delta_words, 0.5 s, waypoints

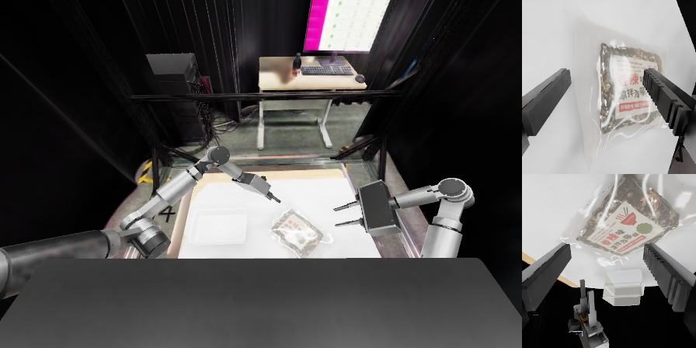R 276 608 276, -63 77 11, -17 -1 -99, 55. L 47 644 372, 69 71 -13, 54 -62 -57, 55. Base. Head 0 52. Camera 738, -1 79 62, 100 1 0

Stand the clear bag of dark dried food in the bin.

R right 0 tipaway 0 close 1 L left 8 down 50 away 4 ccw 1 B500500500 E500500
